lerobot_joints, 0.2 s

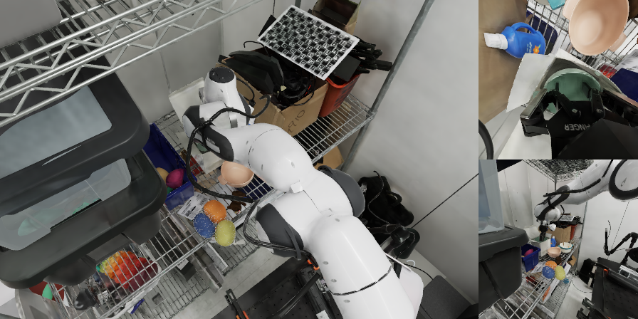R joints -4 68 -5 -51 12 128 -46, 819 -85 104, 15 6 -99, -54 84 -3, 60. Camera 181 236 1098, 44 -30 -85, -56 -83 1
{"j1.pos": -4.4, "j2.pos": 68.3, "j3.pos": -5.1, "j4.pos": -51.4, "j5.pos": 11.8, "j6.pos": 127.6, "j7.pos": -46.0, "grip.pos": 68}

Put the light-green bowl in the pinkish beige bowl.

{"j1.pos": -4.5, "j2.pos": 69.7, "j3.pos": -4.9, "j4.pos": -49.8, "j5.pos": 12.0, "j6.pos": 129.0, "j7.pos": -46.1, "grip.pos": 68}
